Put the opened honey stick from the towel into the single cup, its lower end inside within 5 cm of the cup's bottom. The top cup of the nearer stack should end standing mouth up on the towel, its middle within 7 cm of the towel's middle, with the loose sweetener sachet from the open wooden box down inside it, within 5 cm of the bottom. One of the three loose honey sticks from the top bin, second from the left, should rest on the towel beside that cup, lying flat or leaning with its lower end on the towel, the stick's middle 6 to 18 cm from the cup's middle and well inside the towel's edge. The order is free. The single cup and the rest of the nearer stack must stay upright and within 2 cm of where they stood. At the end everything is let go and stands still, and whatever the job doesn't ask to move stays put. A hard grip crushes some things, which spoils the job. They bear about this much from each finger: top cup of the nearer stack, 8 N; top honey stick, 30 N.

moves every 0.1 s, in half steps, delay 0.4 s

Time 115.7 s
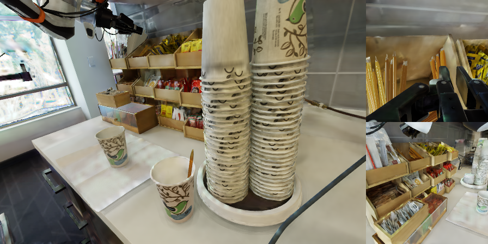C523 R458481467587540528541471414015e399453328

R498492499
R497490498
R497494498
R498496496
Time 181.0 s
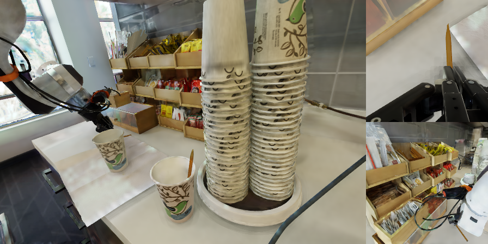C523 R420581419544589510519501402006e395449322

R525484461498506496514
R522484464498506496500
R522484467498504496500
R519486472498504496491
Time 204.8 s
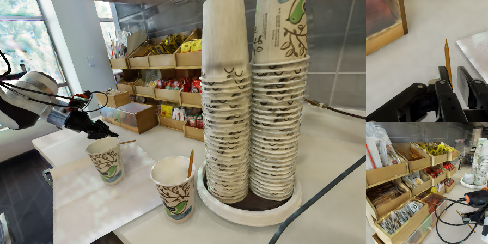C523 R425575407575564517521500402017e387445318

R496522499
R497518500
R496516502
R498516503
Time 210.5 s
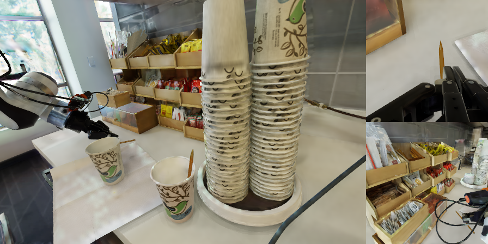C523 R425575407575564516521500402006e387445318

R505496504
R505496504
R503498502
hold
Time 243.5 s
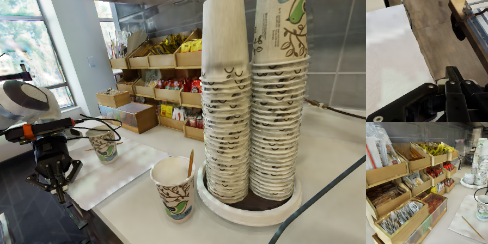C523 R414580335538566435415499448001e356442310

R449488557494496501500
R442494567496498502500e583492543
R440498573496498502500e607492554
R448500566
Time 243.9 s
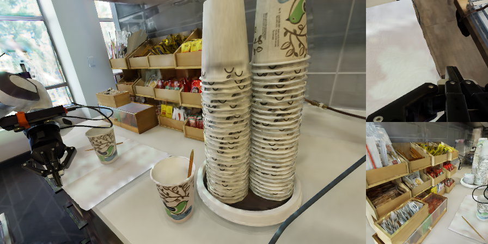C523 R409574343544566439418502443001e350443307

R453506575497498500500
R460510583499496502500
R470512570
R474516571499500504500
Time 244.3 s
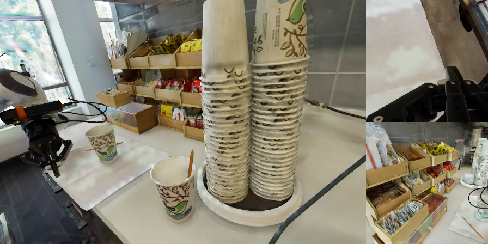C523 R402573352546566441421501439001e355443309

R481518568499500504500
R485518566500498503500
R486516552
R489518544
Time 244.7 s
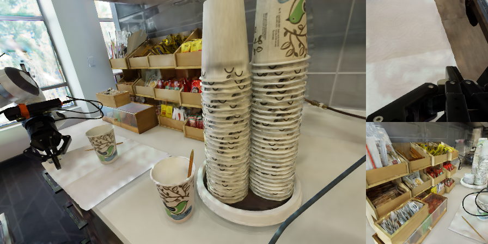C523 R397573362549566443424501435001e368443316

R492518537500502497500
R495518534
R497518530500500497500
R498520523
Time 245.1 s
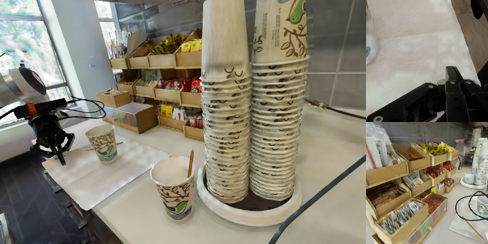C523 R395575369549567445426499433001e382446323

R501520518
R502520514
R502522511501504496500
R502516511502504494500
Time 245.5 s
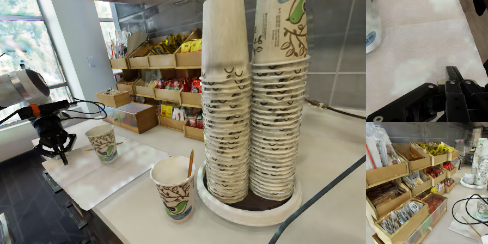C523 R394577373549568445427498432001e387448328

R502512511502504494500
R500508513502504494500
R502504514
R503504512
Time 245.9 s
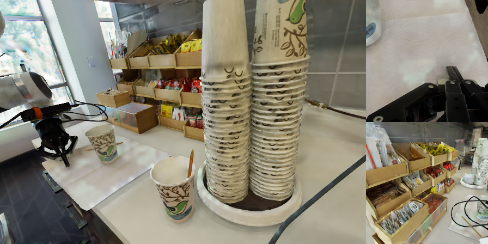C523 R394580373549568445427498432001e390450330

R503504512
R501504508
R499504504
R499504504
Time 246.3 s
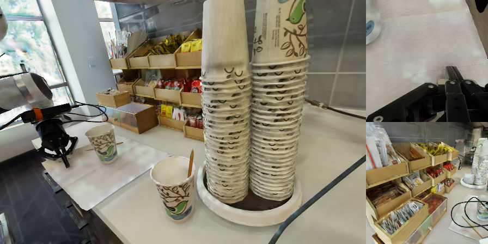C523 R394581373549568445426499432001e391451331

R499504502
R499502502
R499502502
hold
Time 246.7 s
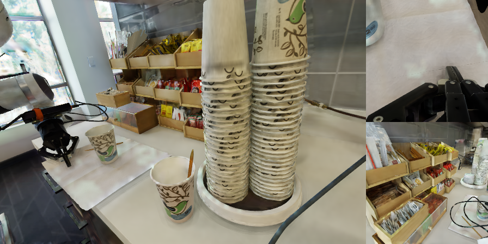C523 R394581374550567445425500433001e393452332

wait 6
R510502503
R520502503
R532502504
R542502504
R548504503
R548504499
R545504497
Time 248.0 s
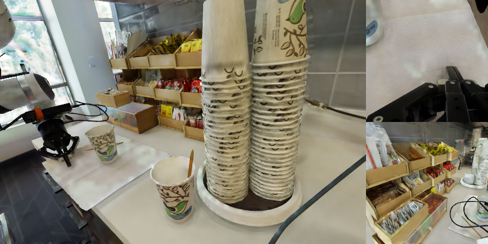C523 R394581374550567444425500434001e394453333

R536504495
R535504494
R535504494
R538504493
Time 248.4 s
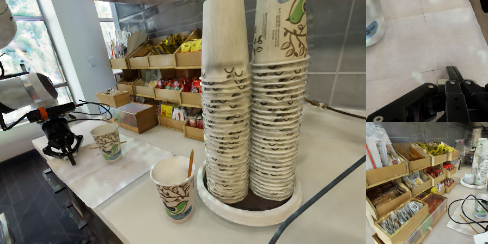C523 R398581376550567445425502434001e394452332

R538504493
R532504491
R526504492
R524504491
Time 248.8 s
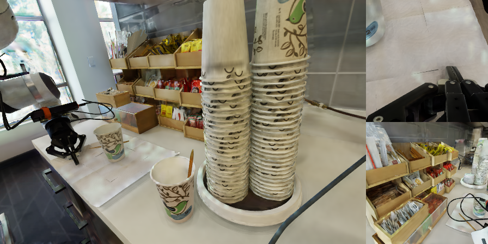C523 R400581376550567445425502434001e394452332

R522504491
R522504491
R522504491
R522504491
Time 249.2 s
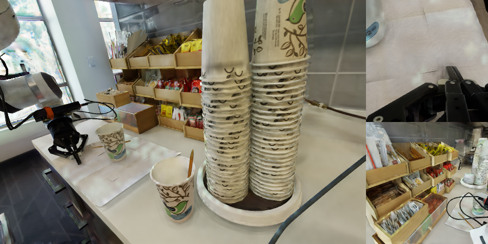C523 R402581376550567445425502434001e394452331

R522504491
R522504491
R522504491
R522504491
R520504490
R520504490
R520488490
R520472490
R519446494498496503500
R516422495499494504500
R509386502502486507530
R507358510504478508530
R516340512508468506540
R528332506510460503540
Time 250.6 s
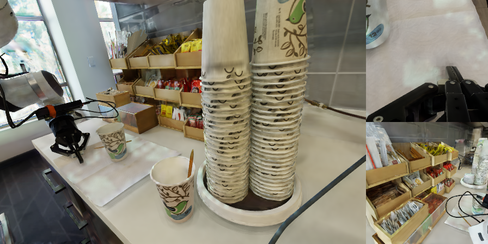C523 R404579378549569446426501433001e392451329

R542360494510470490540
R556362492516468489538
R550376487516466499529
R547406481513460512529
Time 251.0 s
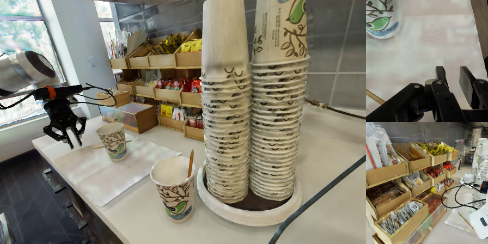C523 R400566383542578453433492426027e374444318

R549428475510458520520
R549446472509458524520
R546460472507458528511
R529480472502470521509
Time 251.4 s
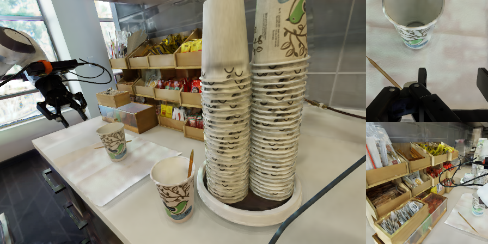C523 R406547388550581470448500415064e349443302

R513496472499482514500
R496510475497492508500
R491516476494498505500
R491516476494500505500
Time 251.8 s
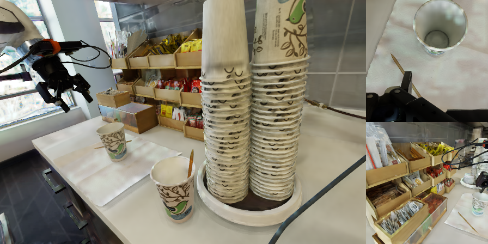C523 R414537388545588487467502405088e342445290

R494514475494500505500
R495510476495502504500
R499504482
R501498486
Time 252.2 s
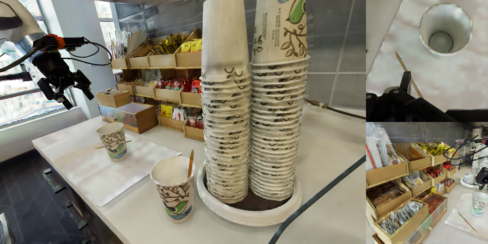C523 R416535388543590490473503404088e342445287

R502496491
R502496497
hold
hold
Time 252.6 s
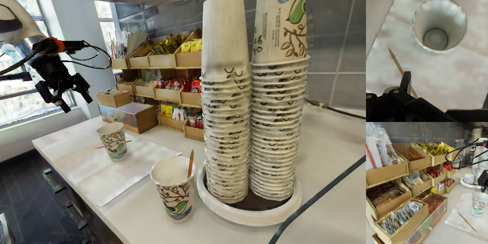C523 R415537386542590489473501404088e342446287

hold
R499500504
R499500504
R499498504
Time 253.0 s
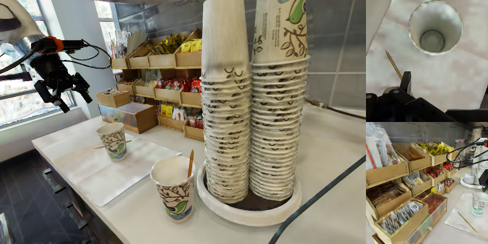C523 R415537385542590488472500404088e341446286

R499498504
hold
hold
hold
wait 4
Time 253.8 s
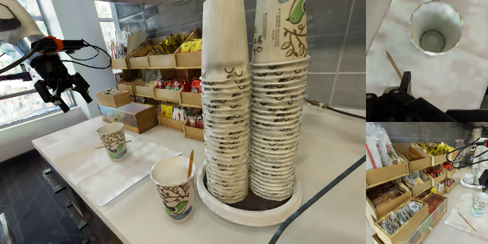C523 R415537385542590488472500404088e341446286

R524512495503496512500
R541518489506492522500
R556520485507490528500
R548520489508492523500
R540522493507492520500
R530520497507490518500
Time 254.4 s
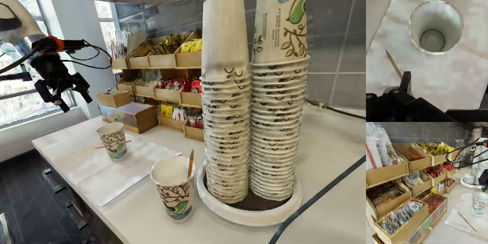C523 R416537385540591488473499404088e341446287

R527518500508490516500
R526514499508492513500
R524512501507492510500
R522512501507492510500
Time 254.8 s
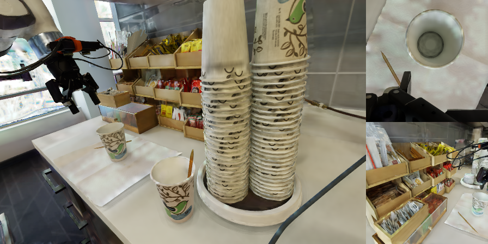C523 R423539382529595491475498403088e346444288

R520510503507494510500
R520510503506494509500
R518510503506494509500
R512508507505494506500
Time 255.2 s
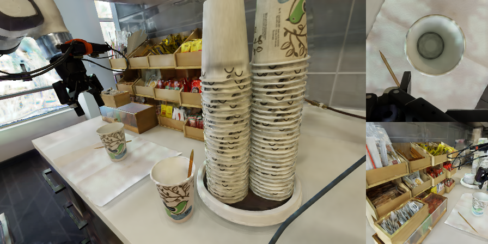C523 R426540381522597493478498403088e349443288

R508508506505496504500
R505506506
R504504508
R504504508
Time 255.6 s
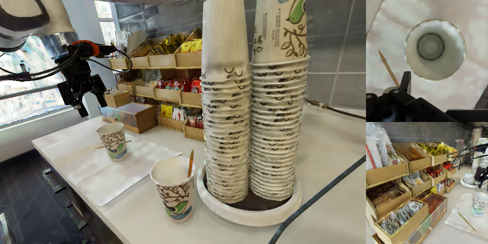C523 R429541380518598495479498402088e351443289

R504504508
R502504504
R500506503
R497504500
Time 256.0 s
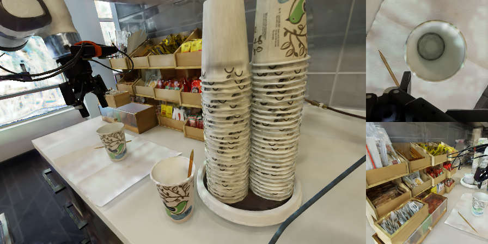C523 R429541380517598495480499402088e352443289

R494504501
R496502499
R497502498
R498502496
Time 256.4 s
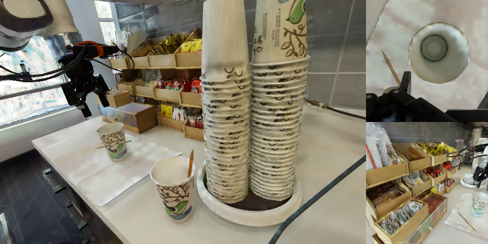C523 R430541381517599497481500402088e352442289

R499502494
R500502497
hold
hold
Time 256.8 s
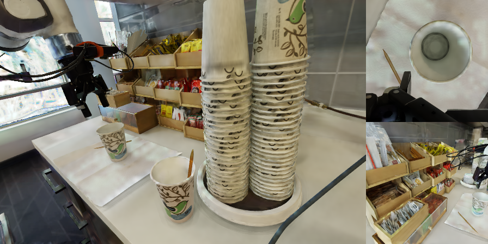C523 R430542381516599497481500402088e353442289

hold
hold
hold
hold
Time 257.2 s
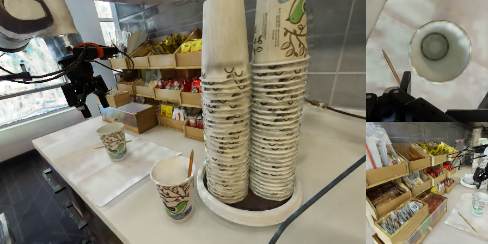C523 R430542381516599497481500402088e353442289

hold
hold
hold
hold
